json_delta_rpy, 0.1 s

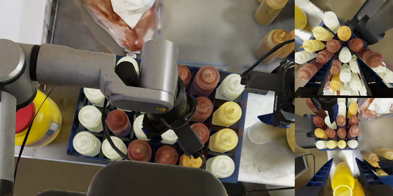R 316 -256 294, 2 25 -97, 100 -7 0, 73. L 247 -62 206, -19 -18 -97, -66 75 -1, 73. Camera 126 -13 1169, 19 2 -98, 10 -100 0

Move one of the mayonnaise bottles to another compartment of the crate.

{"right": {"grip": 0.71}, "left": {"position": {"x": -1.2, "y": 0.7, "z": -12.7}, "rotation": {"roll": 0.1, "pitch": 0.2, "yaw": 0.0}, "grip": 0.71}}
